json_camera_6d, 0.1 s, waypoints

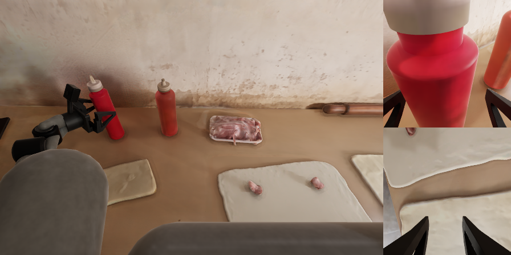R 562 187 436, -25 64 73, 15 -71 68, 37. L -301 -65 659, 62 -40 68, 78 45 -44, 89. Base. Camera 573, 0 -70 -72
{"right": {"position": [0.562, 0.187, 0.436], "rotation": [-0.957, -0.278, -0.081, 0.150, -0.714, 0.684], "gripper": 0.037}, "left": {"position": [-0.301, -0.065, 0.659], "rotation": [0.131, -0.798, -0.588, 0.777, 0.451, -0.439], "gripper": 0.089}, "base": [0.000, 0.000, 0.000]}

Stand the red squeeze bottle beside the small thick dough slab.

{"right": {"position": [0.562, 0.185, 0.437], "rotation": [-0.954, -0.289, -0.076, 0.161, -0.713, 0.682], "gripper": 0.037}, "left": {"position": [-0.302, -0.066, 0.660], "rotation": [0.131, -0.799, -0.587, 0.776, 0.451, -0.441], "gripper": 0.089}, "base": [0.000, 0.000, 0.000]}
